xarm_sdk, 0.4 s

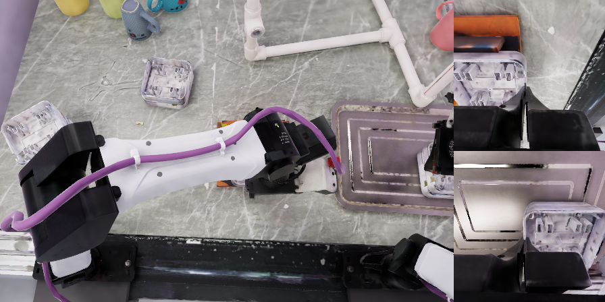R 209 -393 52, 37 -2 -93, -4 -100 1, 2. L 158 -36 59, 2 -15 -99, -100 -2 -2, 2. Camera -2 7 706, 34 3 -94, 3 -100 -2
right.set_servo_cartesian([209.2, -392.9, 52.5, 179.6, -21.8, -2.2])
right.set_gripper_position(24)
left.set_servo_cartesian([157.8, -35.6, 58.6, -179.0, -8.5, -88.8])
left.set_gripper_position(23)

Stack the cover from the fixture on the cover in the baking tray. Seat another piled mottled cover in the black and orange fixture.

right.set_servo_cartesian([208.7, -392.6, 57.4, 179.6, -21.9, -2.2])
right.set_gripper_position(301)
left.set_servo_cartesian([161.7, -35.1, 51.5, -178.9, -9.5, -88.4])
left.set_gripper_position(0)
